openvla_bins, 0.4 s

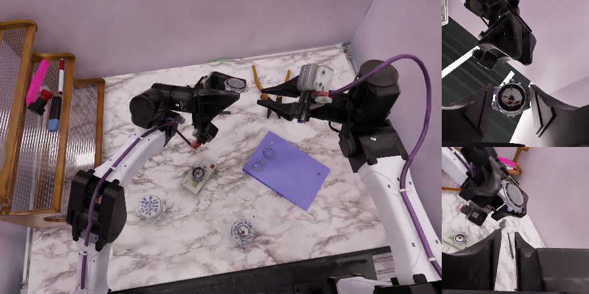R 91 -104 607, -96 -23 17, 24 -97 1, 18. L 33 -112 610, 95 18 -24, 30 -60 74, 49. Camera 891, -1 -39 -92

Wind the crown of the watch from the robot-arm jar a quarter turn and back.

117 121 119 125 121 128 54 121 120 120 179 140 116 24
